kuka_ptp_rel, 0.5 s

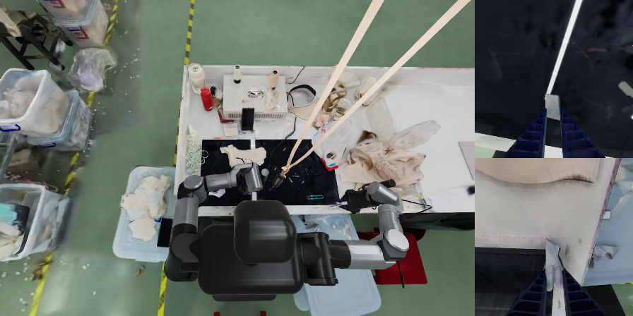R joints -1 -81 14 -68 -103 71 -31, 212 -540 19, 0 18 -98, -100 -7 -1, 20. L joints -68 18 -67 -87 62 91 -8, 290 -37 15, -1 0 -100, 30 -96 -1, 18. Camera 65 49 1215, 34 -2 -94, -1 -100 1

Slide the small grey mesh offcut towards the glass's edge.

R: PTP_REL {A1 25.64, A2 -2.72, A3 -12.81, A4 -10.44, A5 -5.82, A6 -8.40, A7 -4.47}
R: GRIP(13.9)
L: PTP_REL {A1 -0.06, A2 -0.91, A3 -2.18, A4 -3.59, A5 -0.40, A6 -0.59, A7 -17.20}
L: GRIP(5.3)
